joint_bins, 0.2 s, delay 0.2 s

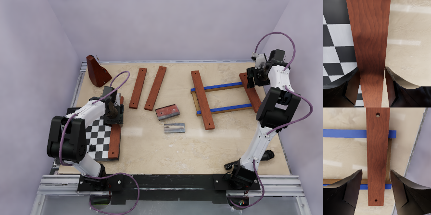R joints -22 124 107 -44 -13 -29, 480 -472 101, 50 5 -86, 16 -99 4, 57. L joints -9 93 54 -36 -3 -10, 288 263 42, 26 1 -97, 2 -100 -1, 46. Camera -159 -1 963, 51 2 -86, 0 -100 -3

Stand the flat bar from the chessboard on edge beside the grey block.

125 107 106 114 106 101 166 127 127 130 124 126 128 1
